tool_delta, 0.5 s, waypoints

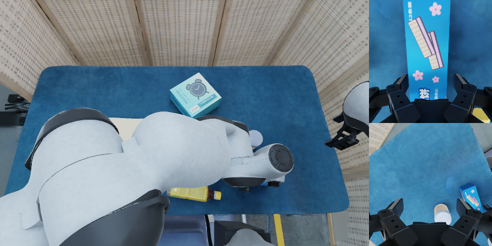R 466 560 199, 0 100 0, -53 0 -85, 85. L 237 796 100, -2 100 0, -16 0 -99, 71. Camera 838, 2 93 37, 100 -2 0

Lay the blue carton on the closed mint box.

R500500500500500500500 L506494492500502500475
